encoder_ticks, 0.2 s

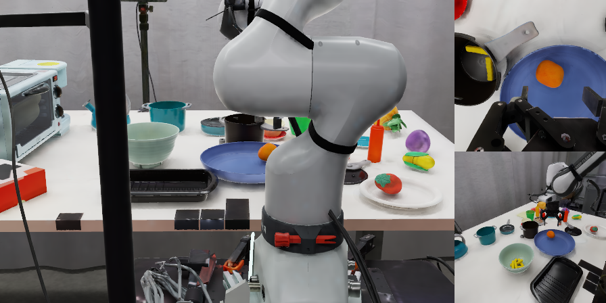R joints -3 23 4 -112 -1 135 -119, 615 15 106, -1 0 -100, -86 -52 1, 79. Camera -755 99 480, 95 1 -31, 1 -100 0
2019,2315,2094,775,2037,3586,696,79

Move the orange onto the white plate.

2019,2324,2094,766,2035,3605,698,79
